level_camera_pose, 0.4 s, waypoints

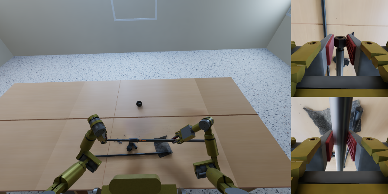R 196 1075 560, -57 82 4, 5 8 -100, 22. L -336 983 528, -7 98 16, -4 -17 99, 21. Camera 1213, -2 71 70, 100 3 0
R549769390443582504505508400022 L416746382493598516496483599021

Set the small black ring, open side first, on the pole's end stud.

R549769390443582504505508400000 L416746382493598516496483599000
